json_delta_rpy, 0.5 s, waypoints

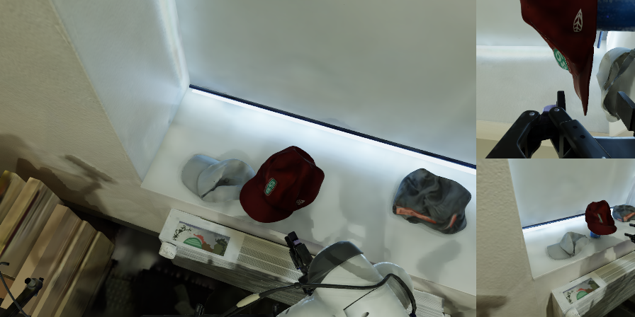R 382 -166 121, 89 43 13, 12 5 -99, 56. Camera 49 4 1311, 45 -1 -89, 0 -100 1

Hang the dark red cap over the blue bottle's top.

{"arm": {"position": {"x": -14.7, "y": -5.4, "z": 10.8}, "rotation": {"roll": 0.9, "pitch": -1.5, "yaw": -0.7}, "grip": 0.63}}
